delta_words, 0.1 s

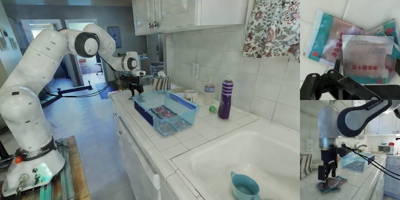R -136 420 1102, 1 100 -5, -70 5 71, 88. Camera 438, -3 38 92, 100 7 0

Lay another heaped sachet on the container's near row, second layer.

R right 2 away 1 tipaway 0 open 1
